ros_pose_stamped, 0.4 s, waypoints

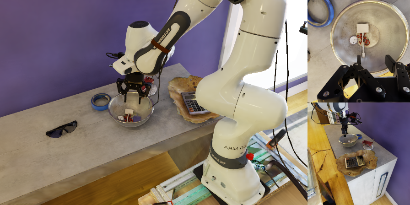R 441 113 127, -1 13 -99, -61 -79 -10, 55. Camera -431 562 1032, 62 -39 -68, -53 -85 0
pose: {position: {x: 0.4409, y: 0.1130, z: 0.1265}, orientation: {x: -0.945, y: 0.320, z: 0.027, w: 0.060}}
gripper: {position: 0.0553}

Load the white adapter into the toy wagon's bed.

pose: {position: {x: 0.4504, y: 0.1162, z: 0.1297}, orientation: {x: -0.948, y: 0.309, z: 0.015, w: 0.070}}
gripper: {position: 0.0545}
